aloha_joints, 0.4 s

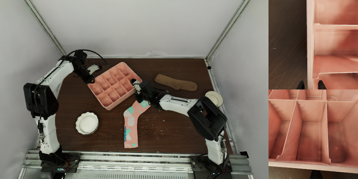R joints 45 125 78 6 0 0, 406 -2 53, 55 53 -65, 70 -72 0, 0. L joints -9 131 114 -63 9 40, 476 295 76, 14 -19 -97, -77 -64 2, 21. Camera 2 -19 820, 48 3 -88, 2 -100 -2
[-0.156, 2.294, 1.989, -1.100, 0.162, 0.704, 0.22, 0.780, 2.181, 1.367, 0.112, 0.001, 0.008, 0.00]

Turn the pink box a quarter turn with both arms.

[-0.158, 2.283, 1.988, -1.097, 0.163, 0.705, 0.03, 0.781, 2.178, 1.362, 0.126, 0.004, 0.010, 0.00]
